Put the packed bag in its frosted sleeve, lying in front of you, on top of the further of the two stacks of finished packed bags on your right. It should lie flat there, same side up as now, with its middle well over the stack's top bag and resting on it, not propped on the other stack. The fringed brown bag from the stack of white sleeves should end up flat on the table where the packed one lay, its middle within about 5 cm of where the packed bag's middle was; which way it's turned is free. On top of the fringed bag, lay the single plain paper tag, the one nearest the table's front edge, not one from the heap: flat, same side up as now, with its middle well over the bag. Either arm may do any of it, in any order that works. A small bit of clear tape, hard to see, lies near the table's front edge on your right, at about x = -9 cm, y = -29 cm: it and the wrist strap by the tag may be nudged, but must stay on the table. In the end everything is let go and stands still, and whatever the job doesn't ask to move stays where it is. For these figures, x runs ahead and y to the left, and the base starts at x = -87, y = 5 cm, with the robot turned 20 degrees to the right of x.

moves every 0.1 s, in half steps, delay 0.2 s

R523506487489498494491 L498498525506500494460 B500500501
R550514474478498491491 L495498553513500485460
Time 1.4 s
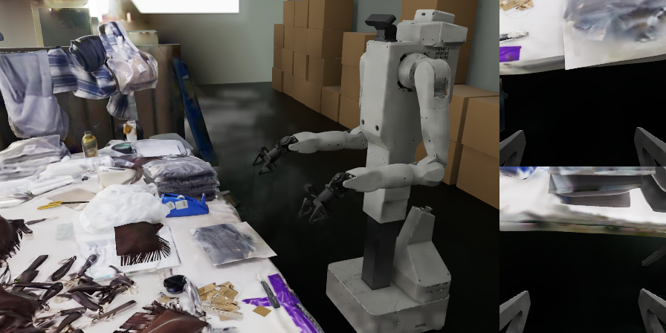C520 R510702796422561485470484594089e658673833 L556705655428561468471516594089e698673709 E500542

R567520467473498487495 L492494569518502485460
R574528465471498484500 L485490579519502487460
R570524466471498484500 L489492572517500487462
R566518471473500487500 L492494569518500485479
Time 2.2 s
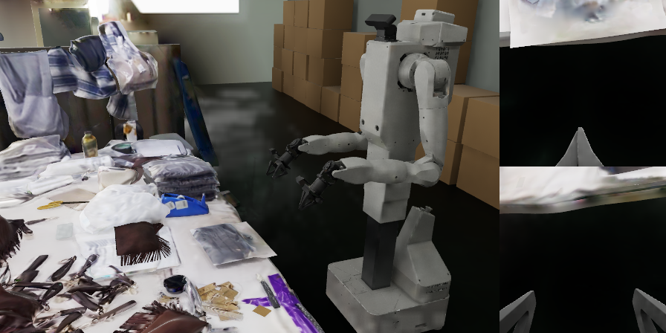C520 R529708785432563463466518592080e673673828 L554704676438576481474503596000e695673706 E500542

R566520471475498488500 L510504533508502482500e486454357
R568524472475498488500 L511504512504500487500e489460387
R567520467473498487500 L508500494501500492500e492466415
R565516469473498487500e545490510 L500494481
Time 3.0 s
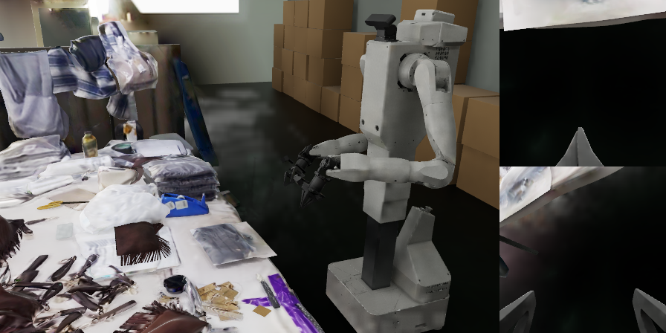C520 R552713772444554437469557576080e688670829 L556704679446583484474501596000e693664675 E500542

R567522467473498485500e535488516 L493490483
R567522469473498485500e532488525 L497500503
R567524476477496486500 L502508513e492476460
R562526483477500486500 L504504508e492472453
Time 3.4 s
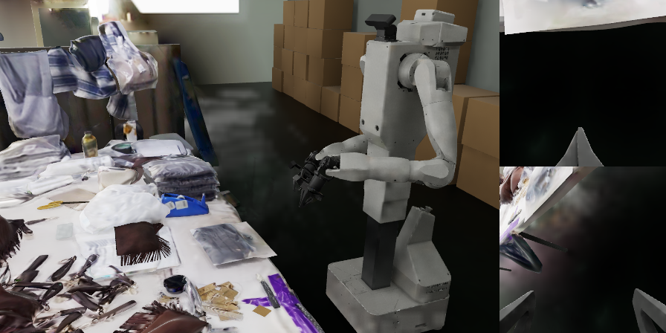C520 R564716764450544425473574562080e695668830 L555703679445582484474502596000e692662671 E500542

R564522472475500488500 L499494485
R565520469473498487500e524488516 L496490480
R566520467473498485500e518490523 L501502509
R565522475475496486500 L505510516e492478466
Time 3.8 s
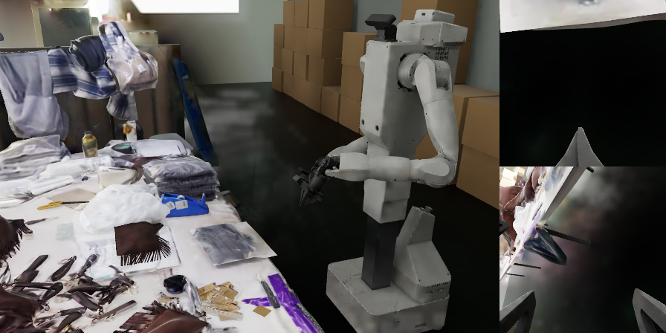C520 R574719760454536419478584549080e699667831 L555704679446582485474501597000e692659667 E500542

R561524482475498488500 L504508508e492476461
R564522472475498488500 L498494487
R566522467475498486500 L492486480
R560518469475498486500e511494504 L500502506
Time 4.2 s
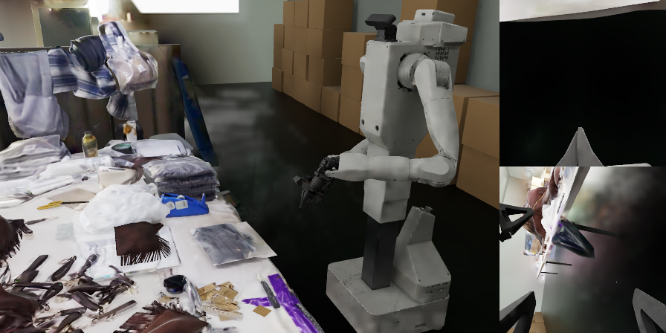C520 R587722754459522411485594530080e702665834 L557706684447584487476499597000e691657663 E500542

R550516474478498489500e505496510 L506510515e493482475
R539514483486498491500 L506508508e495480471
R517510499493500496500 L501496492
R516504497493500496500 L492488485
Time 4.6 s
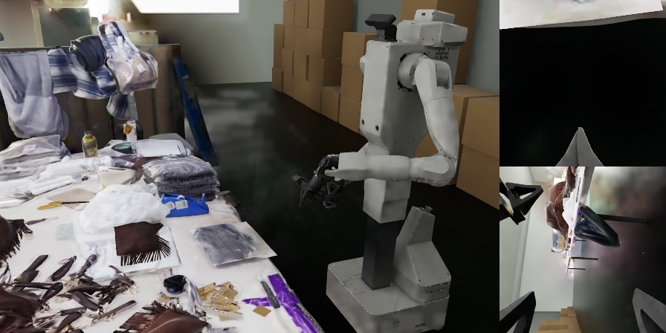C520 R600726745463508407494599511080e704664833 L556705683446583486475500597000e690656661 E500542

R520504492493500496500
R520508492493500496500e498500512 L505508510e494486481
R520506492493500496500e495500515 L504506506e494484479
R518506495494500498500 L500498494
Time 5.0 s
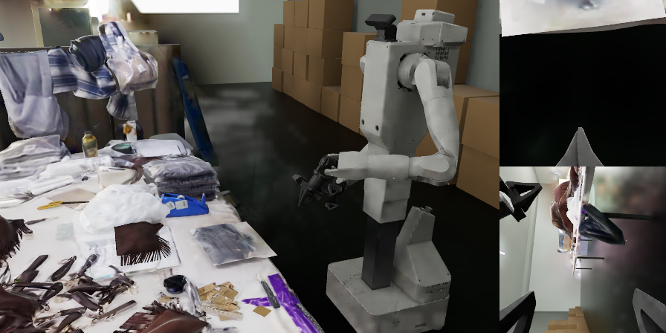C520 R602727745463504407497600506080e704664834 L555704680445582485474501597000e689654659 E500542

R510506501494502498500 L495492490
R511504497495500496500
R512502495495500496500 L503504505
R506500496 L503504505e494488485
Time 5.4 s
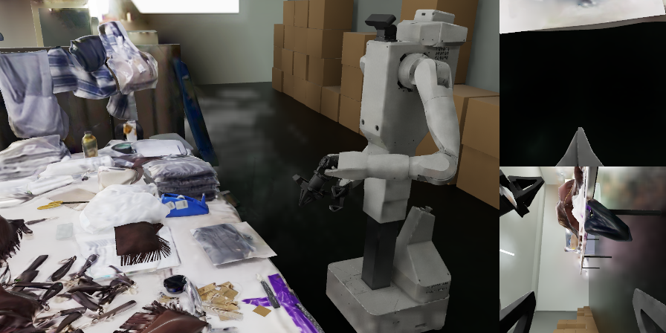C520 R607728743463501407499600501080e704664835 L555703680445582485474500597000e688652657 E500542

R503500497e498500506 Le494488485
Re498500508 L497496495
L499498496
hold
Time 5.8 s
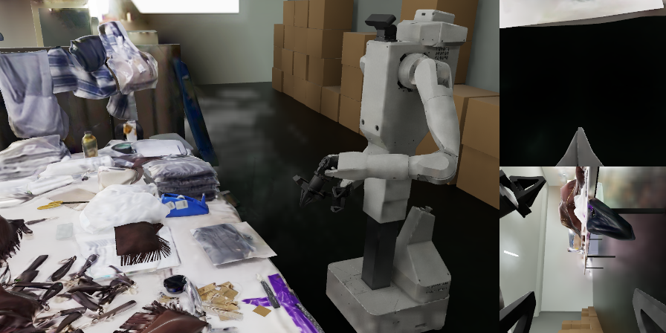C520 R608729743464499407500600499080e704664835 L556704681446583486475500597000e688651655 E500542

hold
hold
hold
hold
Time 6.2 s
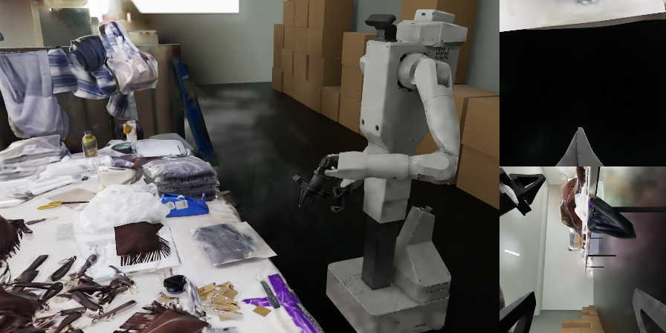C520 R608728742464499407500600499080e704664836 L555704680446583485474501597000e688651655 E500542

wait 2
B504503498
B508506496
B513508494
B516510493
B517511492
B517511492
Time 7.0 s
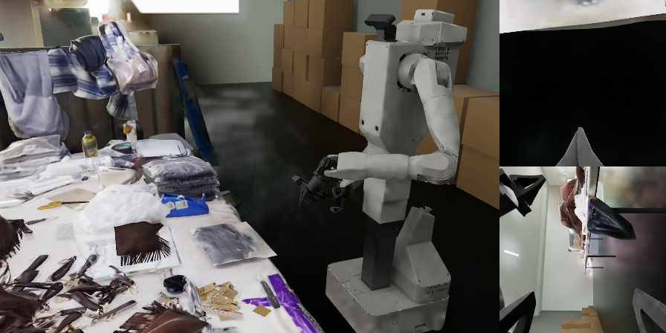C520 R607729741464499407500600499080e703664834 L554704679446583485475501597000e686651653 E500542

B516512492
B516511492
B516511492
B517511492
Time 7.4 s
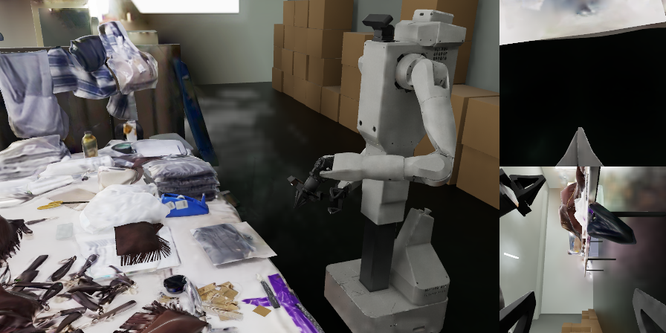C520 R603729739462499407500600499080e701664830 L550704678445583486476501597000e682651650 E500542

B517511492
B517511492
B517511492
B516511492
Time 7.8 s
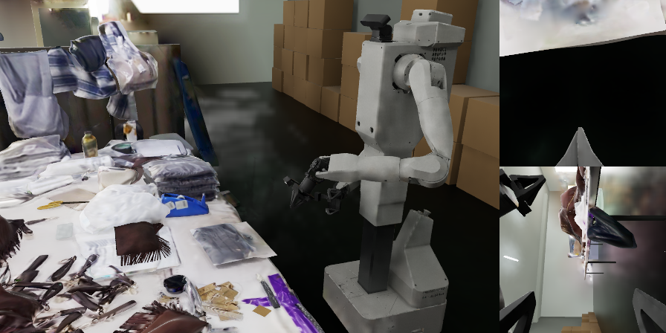C520 R599729736460499408500600499080e698664826 L544704676445583487478501598000e676651646 E500542

B516511493
B516511493
B516511492
B517512492
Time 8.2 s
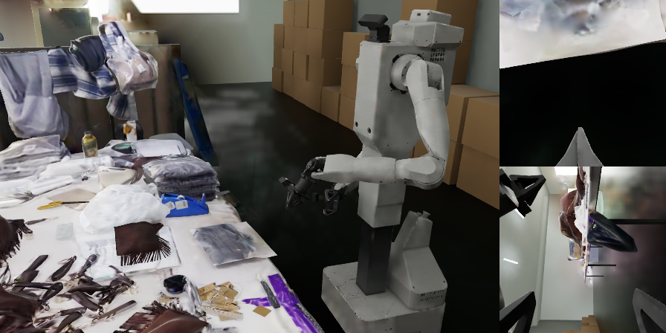C520 R595729734459499409500600499080e696664821 L540704675445583488480501598000e670651642 E500542

B517512492
B517512492
B517511492
B516511492
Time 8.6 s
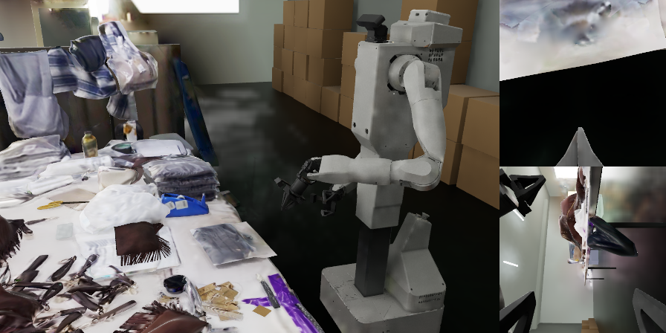C520 R591729731457499410500600499080e694664817 L535704673445583489481501598000e665651638 E500542

B516511492
B516511492
B516511492
B517511492
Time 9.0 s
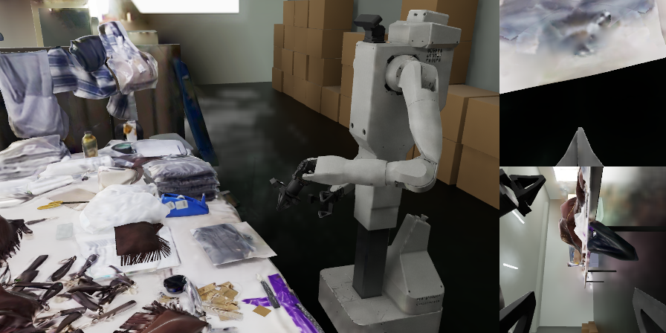C520 R588729729456499410500600499080e691664813 L530704672445583490483501599000e660651634 E500542

B517511492
B517511492
B517511493
B516511493
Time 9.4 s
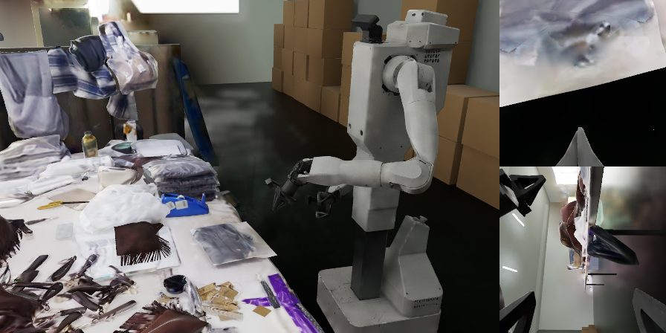C520 R584729727454499411500600499080e689664810 L526704671444583491485501599000e655651631 E500542

B516511492
B516511492
B516512492
B517512492
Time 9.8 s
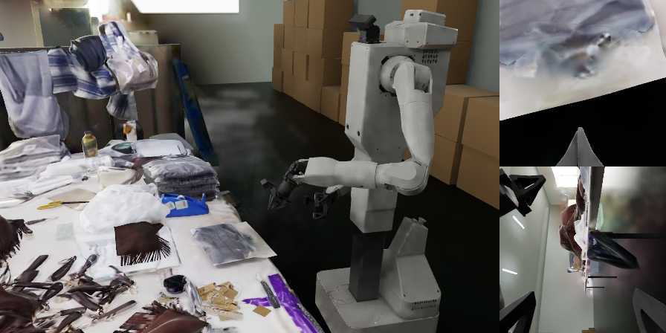C520 R580729724453499412500600499080e686664805 L520704669444583492486501599000e648651627 E500542

B517512492
B517511492
B517511492
B516511492
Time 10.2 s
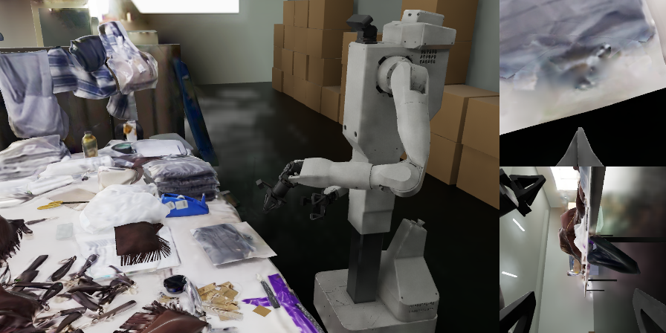C520 R576729722451499413500600499080e684664801 L515704668444583493488501599000e643651624 E500542

B516511492
B516511492
B516511492
B516511492
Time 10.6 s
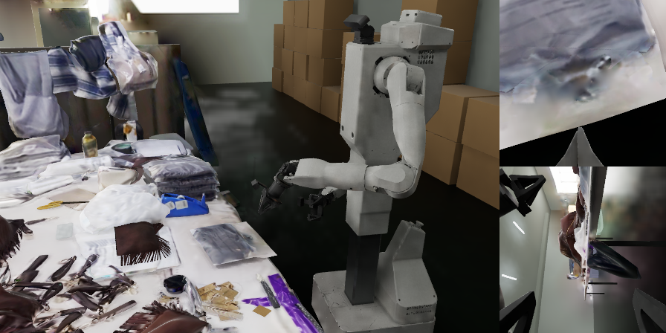C520 R572729720450499414500600499080e681664797 L510704667444583494490501599000e637651621 E500542

B516512493
B517512493
B517512492
B517511492
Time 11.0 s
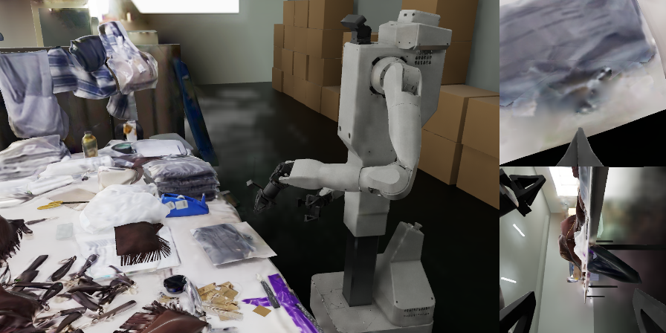C520 R568729718448499415500600499080e678664793 L505704666444583495492501600000e631651618 E500542

B517511492
B516511492
B516511492
B516511492
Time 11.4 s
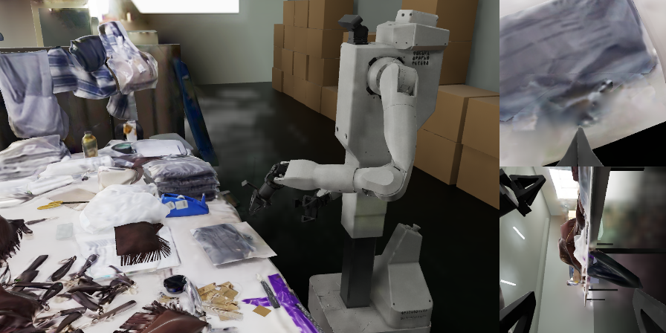C520 R564729716447499415500600499080e676664789 L500704665444583496493501600000e625651615 E500542

B516511492
B516511492
B517512492
B517512492
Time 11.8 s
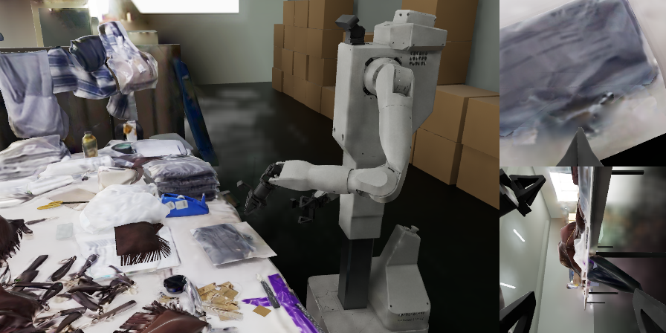C520 R559729714445499416500600499080e673664785 L495704665444583497495501600000e619651612 E500542

B517512492
B517512492
B516511492
B516511493
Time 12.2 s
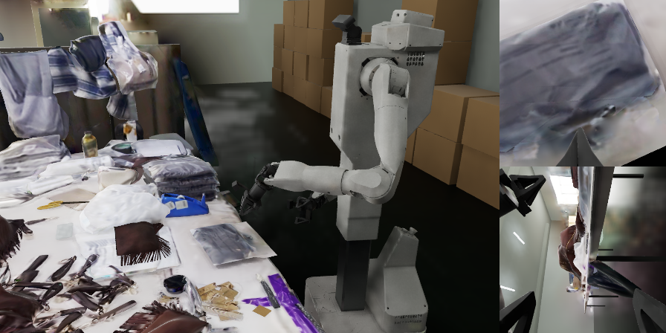C520 R555729712444499417500600499080e670664781 L490704664444583498497501600000e614651609 E500542

B516511493
B516511492
B516511492
B516511492
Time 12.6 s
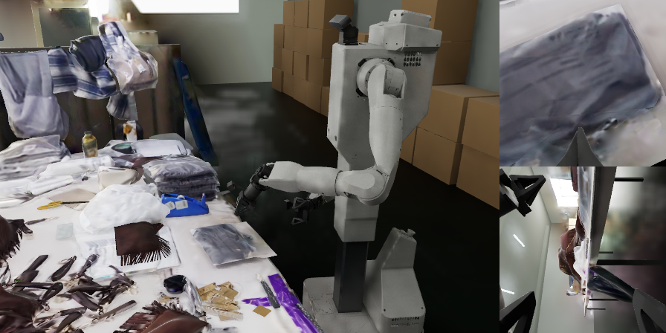C520 R551729711442499418500600499080e667664778 L485704663444583499498501600000e608651606 E500542

B516512492
B516512492
B517512492
B517511492
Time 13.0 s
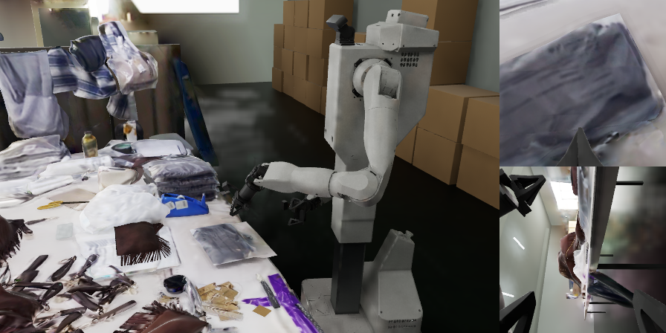C520 R547729709441499419500600499080e664664774 L480704663444583500500501600000e602651604 E500542

B517511492
B516511492
B516511492
B516512493
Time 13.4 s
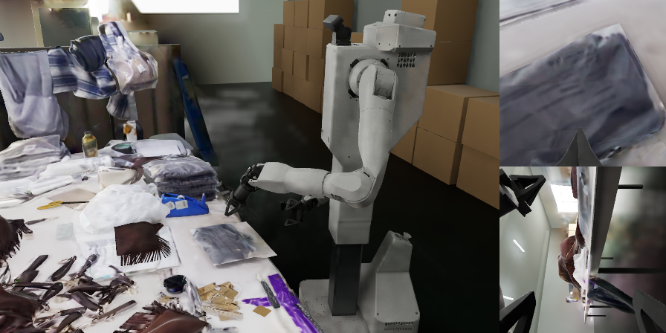C520 R543729707439499420500600499080e660664770 L475704662444583501502501600000e595651601 E500542

B516512492
B516512492
B517511492
B517511492
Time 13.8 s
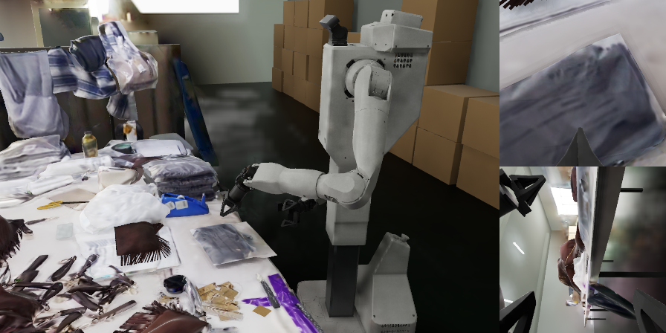C520 R538729706438499421500600499080e657664767 L470704662444583502504501600000e589651598 E500542

B517511492
B512509495
B508506497
B504504499
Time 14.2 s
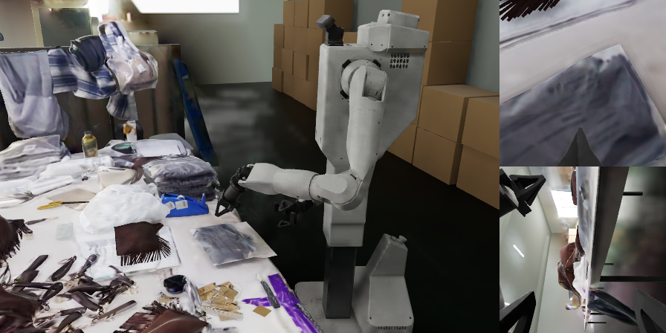C520 R534729704437499422500600499080e654664764 L465704662444583503505501600000e584651596 E500542

hold
hold
hold
hold
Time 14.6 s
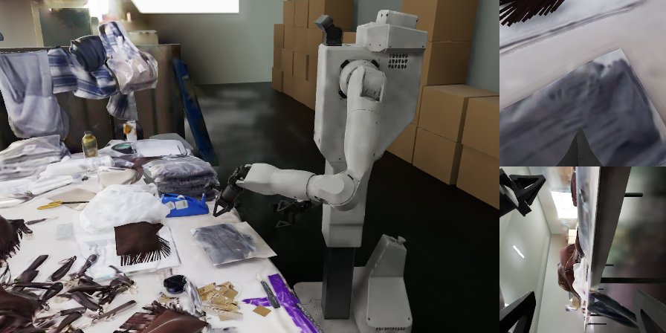C520 R533729704437499423500600499080e653664762 L464704661444583503506501600000e581651596 E500542

L478516494500500498500
L456532488498500494500
L440538480498498494500
L436532488500498494500
L440532488498500494500
L440534488498500494500e442486520
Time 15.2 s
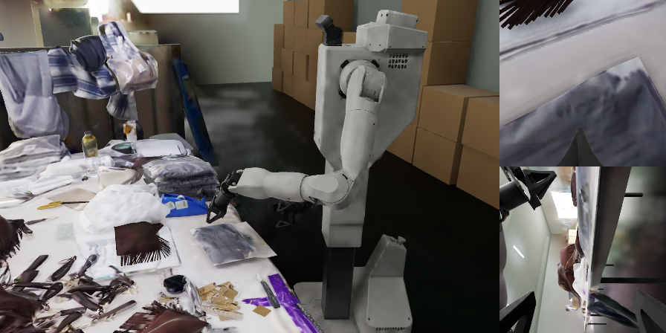C520 R533729704437499423500600499080e653664762 L456711657447585502504501600000e575651598 E500542

L444538488500500494500e442484520
L442536482500498494500
L458542486
L476548498
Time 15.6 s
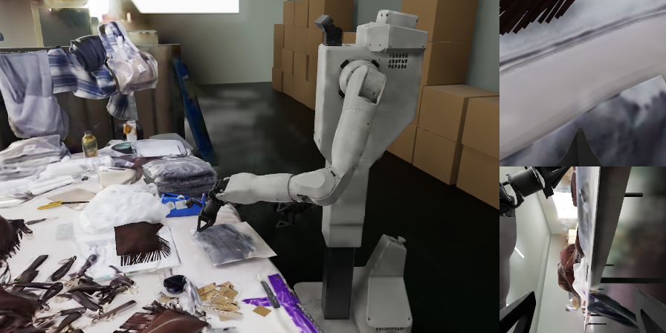C520 R533729704437499423500600499080e653664762 L446720655452588502505501600000e566650603 E500542

L496546508
L504540508
L512518512e498498498
L524506522e508498492
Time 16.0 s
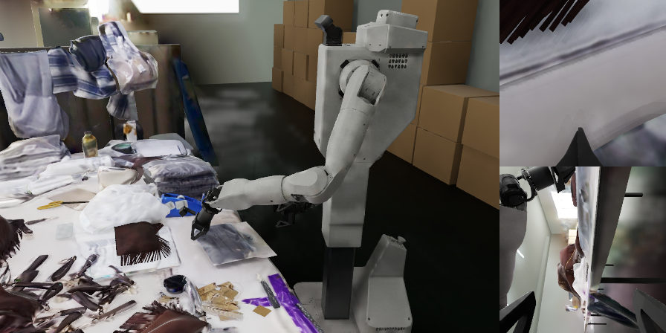C520 R533729704437499423500600499080e653664762 L441727653452588501504501600000e561650607 E500542

L542502534
L550498540
L564506544
L570510546
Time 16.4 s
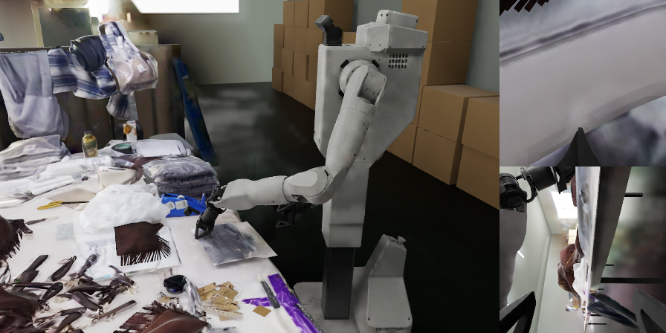C520 R533729704437499423500600499080e653664762 L446729659451587500504502600000e563651607 E500542

L572512544
L574514542
L576514538
L576514534
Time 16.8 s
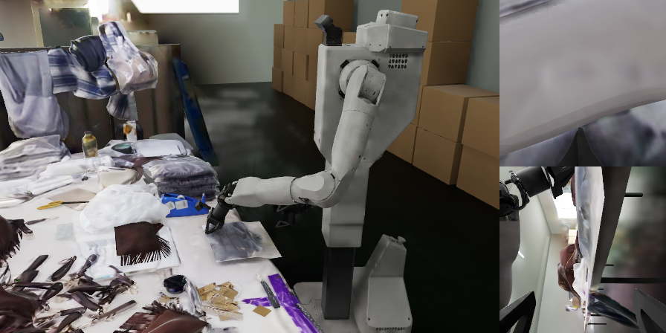C520 R533729704437499423500600499080e653664762 L456728667450586500503502600000e570654606 E500542

L552514522
L550514516e536514502
L552512514e540514502
L560518518
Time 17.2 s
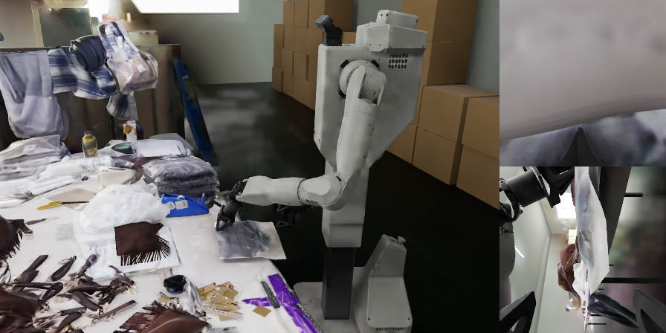C520 R533729704437499423500600499080e653664762 L466728672450586501503501600000e576656606 E500542

L544516518
L534512512
L532512508
L534512510
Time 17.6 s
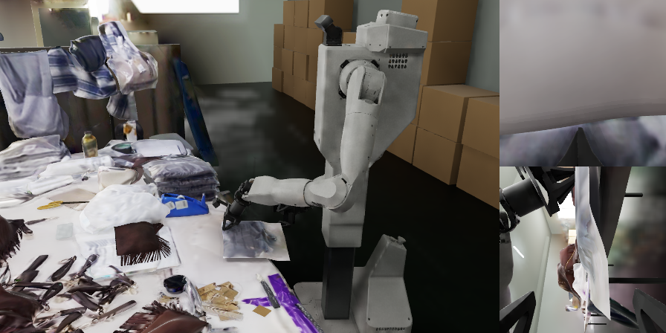C520 R533729704436499423500600499080e653664762 L472728674450587501503501600000e581657606 E500542

L532512508e528512508
L528512506e530512510
L532516506
L530512510
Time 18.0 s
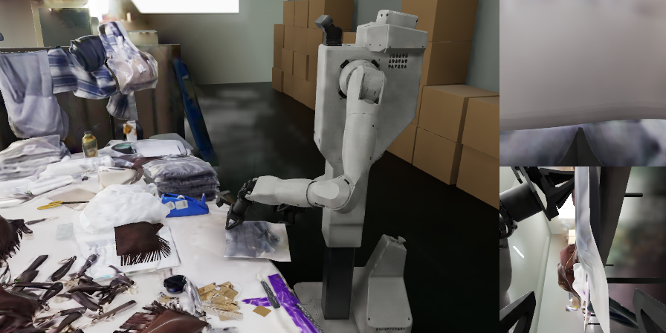C520 R533729704436499423500600499080e653664762 L476728676450587501503501600000e584658606 E500542

L528512508
L522512506
L516512502e514506506
L514510502e512506506
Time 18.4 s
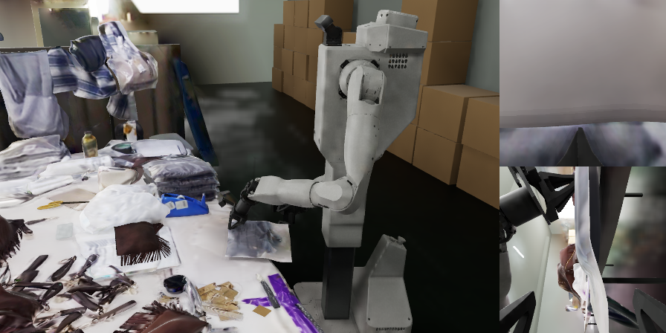C520 R533729704436499423500600499080e653664762 L479728677450587501503501600000e587659607 E500542

L514512502
L512510502
L512510502
L510510502
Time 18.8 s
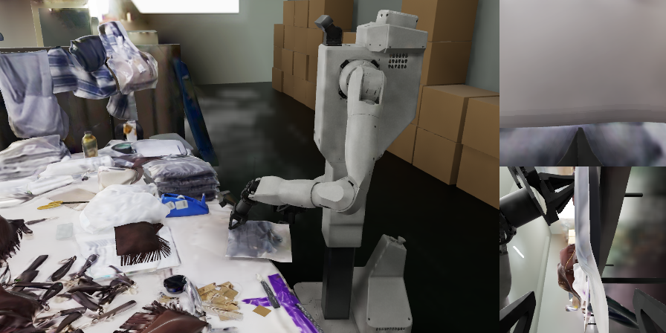C520 R533729704436499423500600499080e653664762 L479728677450587501503501600000e588660607 E500542

L510508502
L508508502
L506506502
L506506500
L506506500
R476500488500496500500 L494476496
R452498478500494500500 L484450492
R434494472500494500500 L468430484
R432488464500494502500 L448418474500498508500
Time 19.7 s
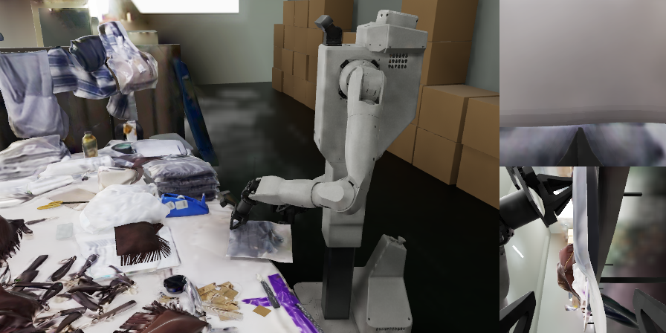C520 R531729703437500422501600500080e651665762 L481728677453588501505501600000e588660607 E500542

R446492454 L436424454500498516500
R458500452 L436434446500498518500
R464500452e462510486 L440444438500496518500e492478466
R482500466e474508510 L456458458500496514500e496488482
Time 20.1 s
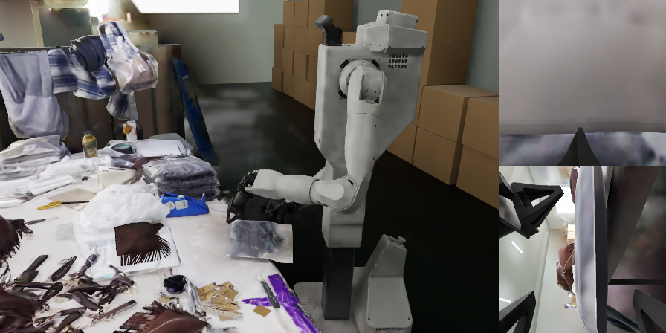C520 R518728697440499420499600500080e641669759 L476718673452587502506500600000e586658604 E500542

R480500472 L458460460500498514500
R484504492e480506516 L470472476500498510500e494488486
R486508494 L460462464500498512500
R488500488 L448450450500496516500
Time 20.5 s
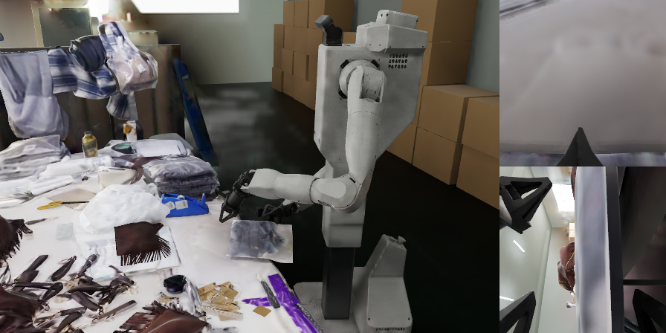C520 R515728689440499420500600499080e636670758 L470713665446584502505501600000e585655599 E500542

R490502492500500500460 L438442436500496520500
R496500494500500500460 L432438430498496520500
R500478496500500500460e506498514 L436442436500498518500
R500454496500500500460e518496518 L440444436500496518500
